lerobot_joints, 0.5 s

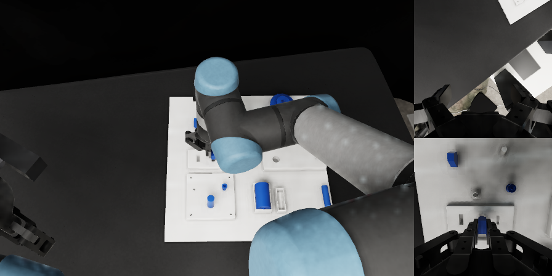R joints -177 -68 112 -134 -90 14, 531 -83 53, 0 0 -100, -18 -98 0, 11. L joints -204 -117 116 -90 -91 18, 330 249 317, 0 -2 -100, -66 -75 1, 85. Camera 116 16 900, 47 -9 -88, -20 -98 0
{"right_j1.pos": -176.5, "right_j2.pos": -68.2, "right_j3.pos": 112.2, "right_j4.pos": -134.2, "right_j5.pos": -89.9, "right_j6.pos": 14.0, "right_grip.pos": 13, "left_j1.pos": -203.7, "left_j2.pos": -116.7, "left_j3.pos": 115.9, "left_j4.pos": -89.8, "left_j5.pos": -90.9, "left_j6.pos": 18.1, "left_grip.pos": 100}

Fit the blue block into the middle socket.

{"right_j1.pos": -176.5, "right_j2.pos": -67.8, "right_j3.pos": 112.5, "right_j4.pos": -134.8, "right_j5.pos": -90.0, "right_j6.pos": 14.0, "right_grip.pos": 0, "left_j1.pos": -203.7, "left_j2.pos": -116.7, "left_j3.pos": 115.9, "left_j4.pos": -89.8, "left_j5.pos": -90.9, "left_j6.pos": 18.1, "left_grip.pos": 100}
